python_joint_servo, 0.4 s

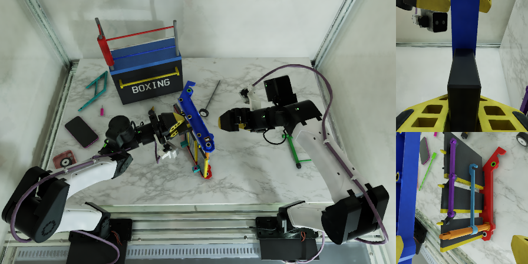R joints 19 73 69 -52 -38 14, 261 -115 245, 24 72 -65, 36 -69 -63, 92. L joints -27 75 28 49 39 90, 274 37 246, 39 -92 3, 2 -2 -100, 14. Camera -170 -5 946, 50 -1 -87, -1 -100 1
right.servo_j([0.326, 1.266, 1.196, -0.901, -0.662, 0.244])
right.gripper.move(0.092)
left.servo_j([-0.474, 1.308, 0.488, 0.853, 0.674, 1.577])
left.gripper.move(0.014)

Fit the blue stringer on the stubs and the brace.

right.gripper.move(0.093)
left.servo_j([-0.490, 1.362, 0.437, 0.926, 0.634, 1.588])
left.gripper.move(0.000)
